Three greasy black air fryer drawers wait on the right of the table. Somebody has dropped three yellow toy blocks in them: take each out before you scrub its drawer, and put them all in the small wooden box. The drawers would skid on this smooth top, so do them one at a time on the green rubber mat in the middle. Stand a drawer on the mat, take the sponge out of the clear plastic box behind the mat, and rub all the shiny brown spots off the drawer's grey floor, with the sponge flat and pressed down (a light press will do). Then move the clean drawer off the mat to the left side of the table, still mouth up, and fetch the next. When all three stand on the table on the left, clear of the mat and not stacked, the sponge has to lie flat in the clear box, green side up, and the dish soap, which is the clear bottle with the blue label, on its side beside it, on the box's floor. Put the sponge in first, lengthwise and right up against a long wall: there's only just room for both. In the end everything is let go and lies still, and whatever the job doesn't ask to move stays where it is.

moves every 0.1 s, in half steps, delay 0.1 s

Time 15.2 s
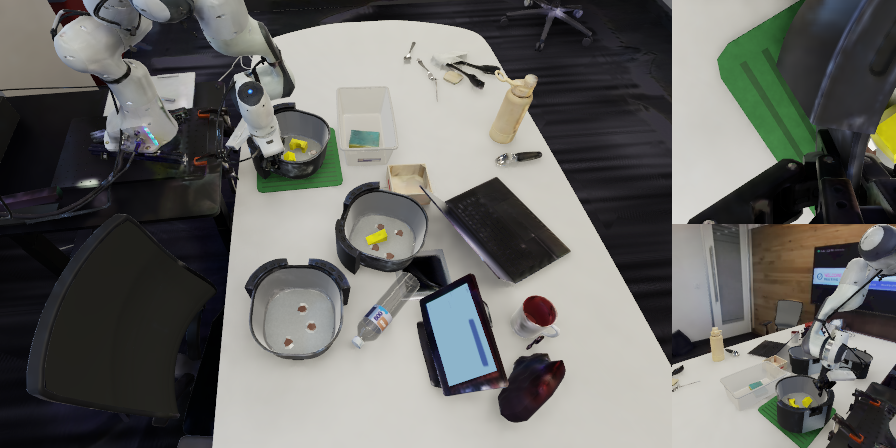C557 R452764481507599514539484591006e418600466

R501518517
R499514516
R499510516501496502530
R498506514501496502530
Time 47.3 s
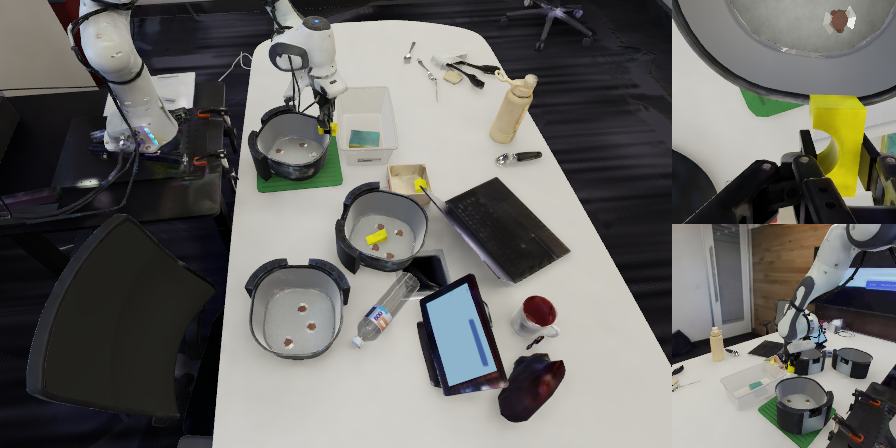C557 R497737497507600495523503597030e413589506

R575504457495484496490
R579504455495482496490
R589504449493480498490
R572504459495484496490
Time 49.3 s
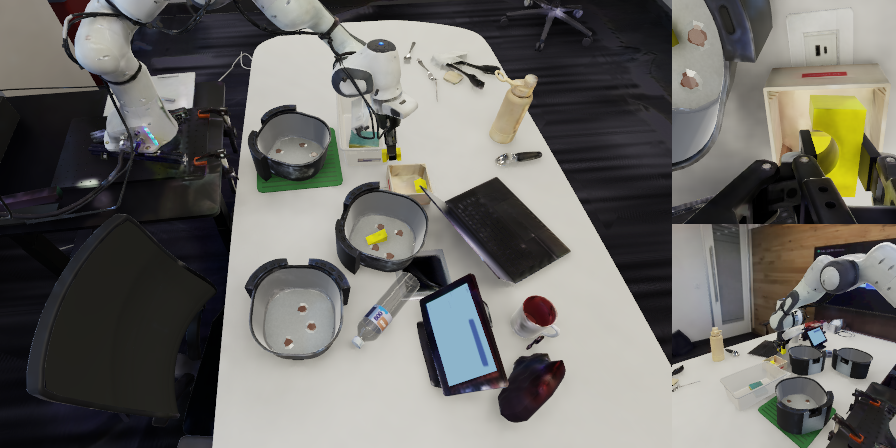C557 R547738468517597486503514599030e434618495

R560512469496488498490
R546510475498488497490
R537512479498490497490
R529516482499490498490
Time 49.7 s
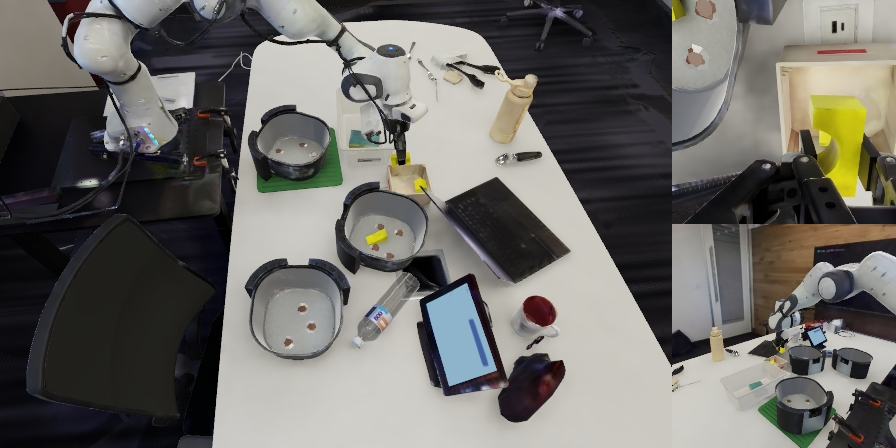C557 R552739465518597485501515599030e436624493

R526516485499490498490
R525518483499490498490
R525516483499490498490
R522516483499492498490
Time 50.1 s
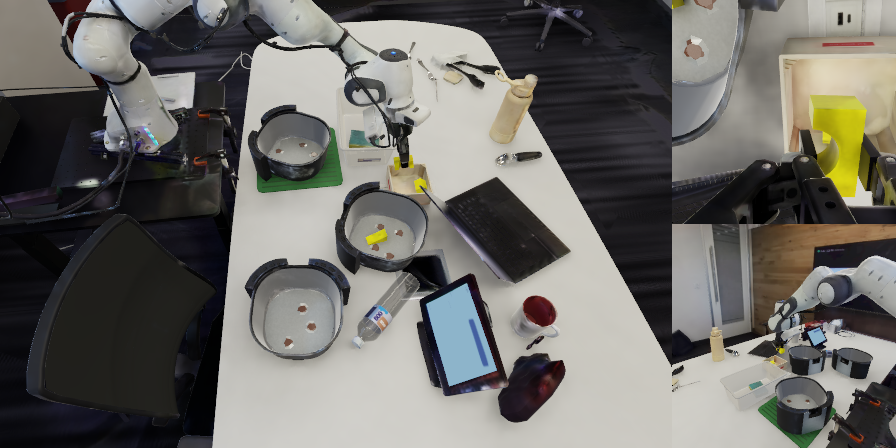C557 R554742464519597485500515599030e437627492

R521514484499492498490
R517508487499492498490
R514504489499492498490
R511500489500492500490
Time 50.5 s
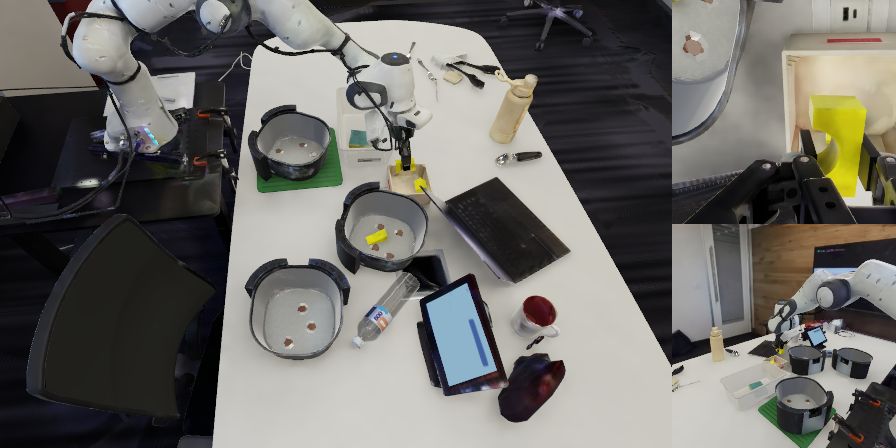C557 R556744464519597485500516599030e438630492

R510500490500492500490
R509498488500492500490
R507500490
R505500494
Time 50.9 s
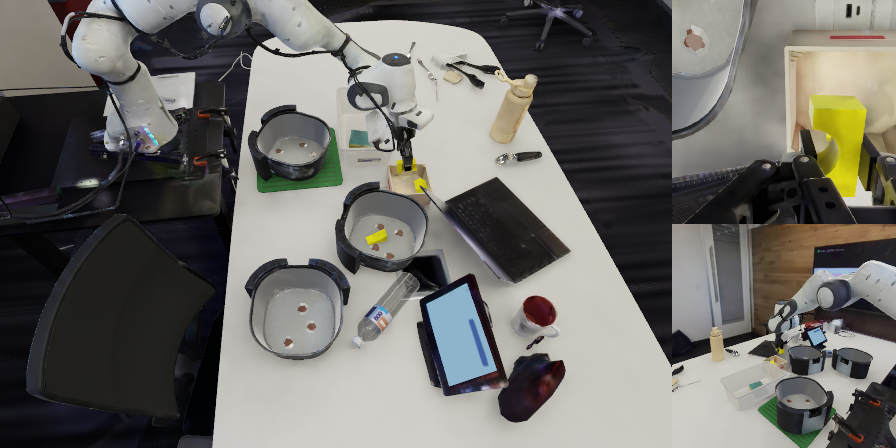C557 R557744463520597485497516599030e438631491

hold
hold
R499502506
hold
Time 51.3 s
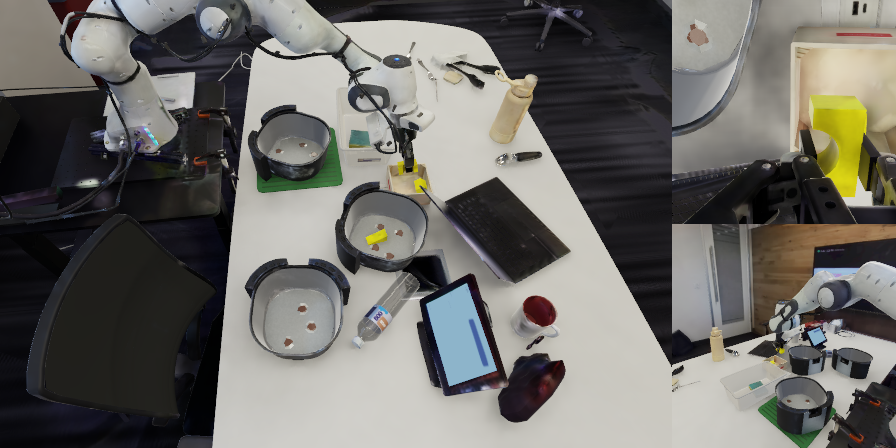C557 R557744462520597486496515599030e438632489

hold
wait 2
R499526498
R499554498
R500582500
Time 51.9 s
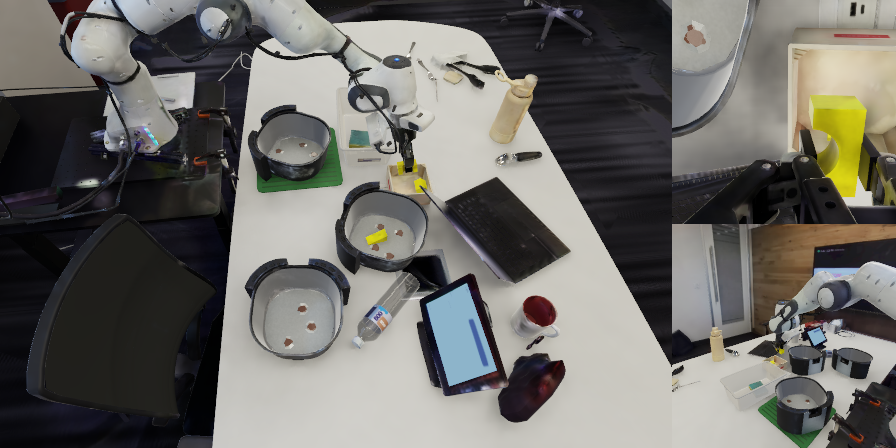C557 R557745462519597486496515599030e438633489

R504598499
R510602497
R515602496500502493490
R519598495500502493490
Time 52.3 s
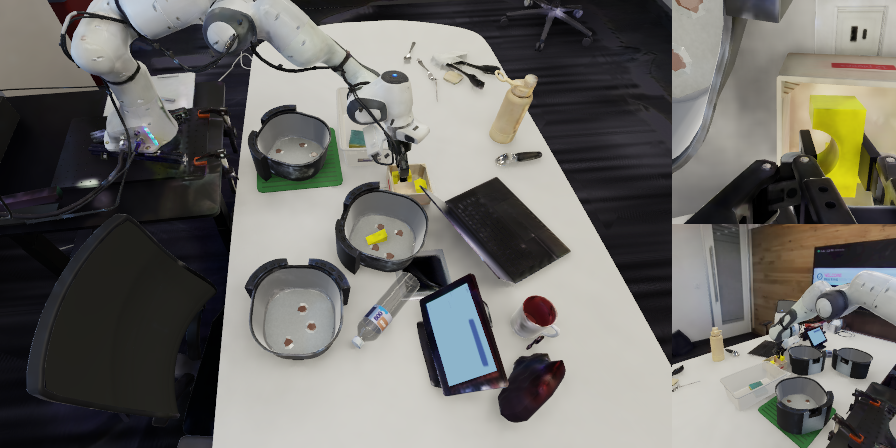C557 R554758463517597485494516599030e439641489

R522590496501504492490
R513592497501504494490
R502582499502506496490
R494570499502506499490
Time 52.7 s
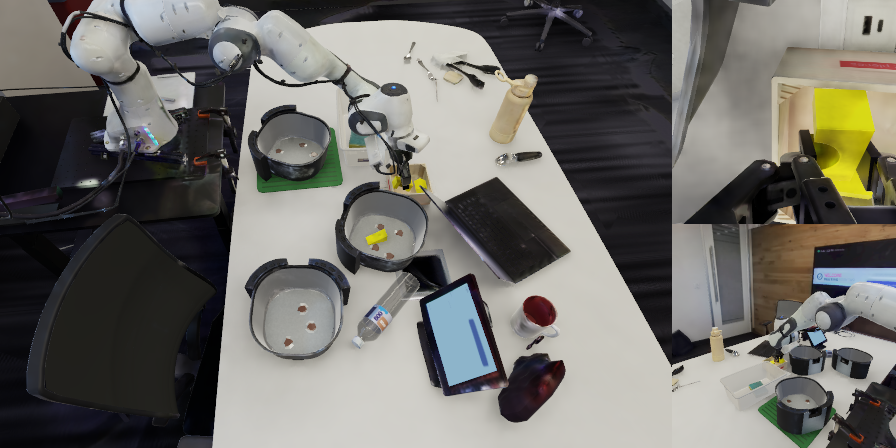C557 R558767462520597485493517598030e440652488

R494548499502506499490
R507516500502506496490
R513498497501506494490
R509498498502506496490
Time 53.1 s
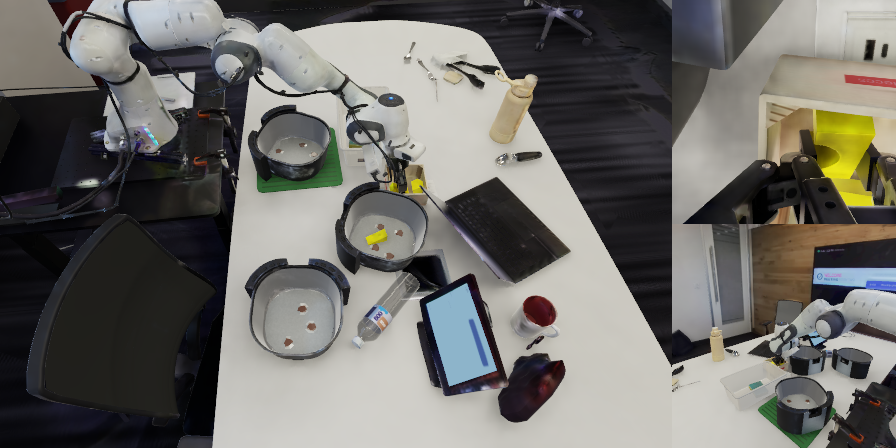C557 R556774462519597485493516598030e439658487

R504500499500504497514
R502502499500504497512
R502502499500502500512
R501502502500500500506
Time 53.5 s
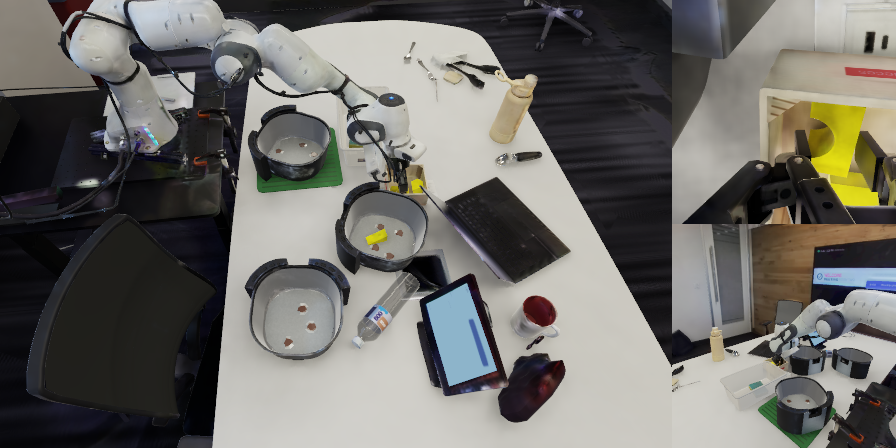C557 R557774462520597485496516599039e439659487

hold
hold
hold
hold
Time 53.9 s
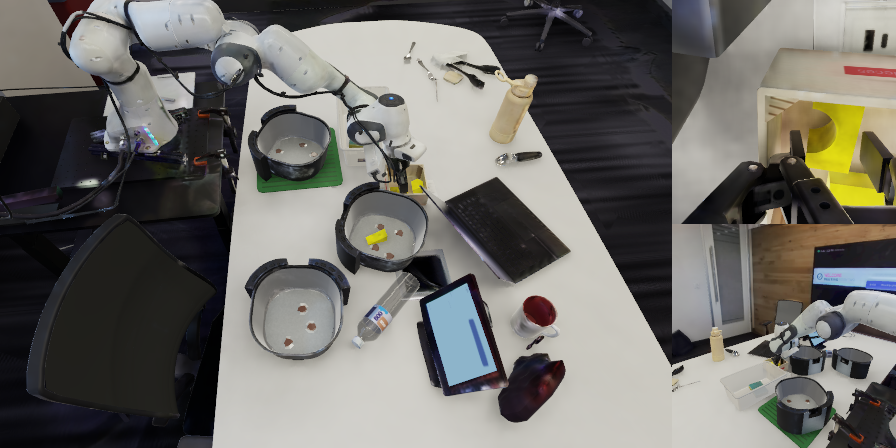C557 R557774462520597485496516599042e439659487

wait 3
R499474498
R499446498
R497400500
R492362499
R481338507
R467330516502500506500
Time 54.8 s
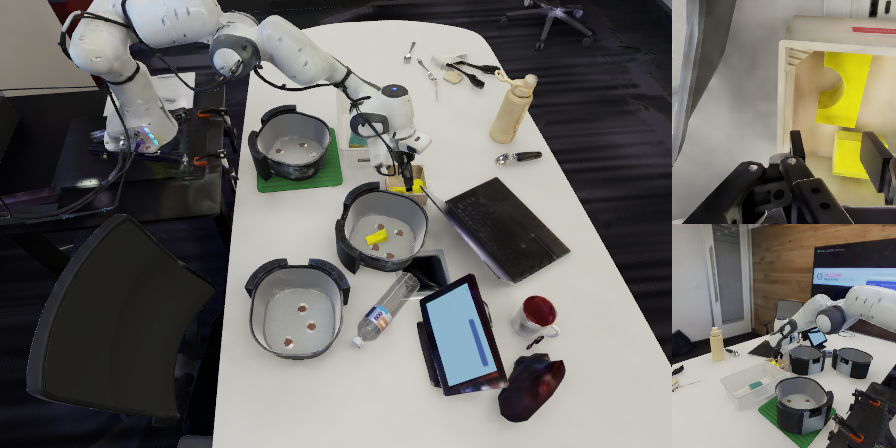C557 R562760461523596484497517599042e439649487

R441358551504500512506
R421388581507502515506
R407434599508502517514
R405468606508504517509
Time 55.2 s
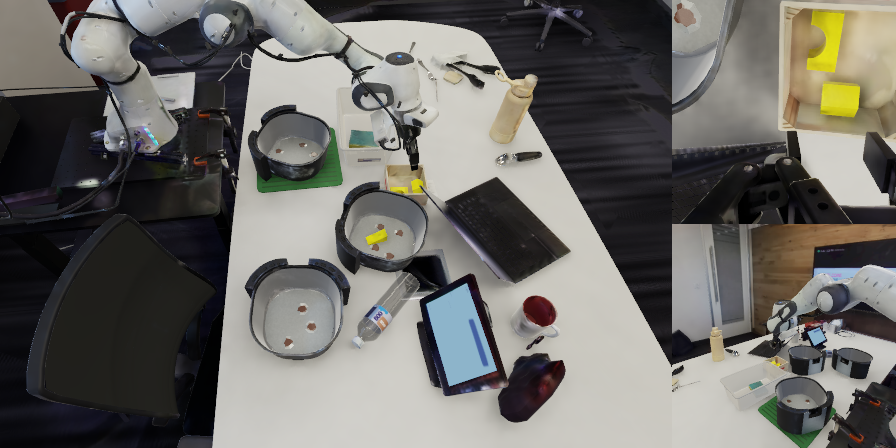C557 R560741469522597486497515599048e438632491

R404488602508506517508
R418494571507506515500
R423492567507508512508
R426488567507508512508
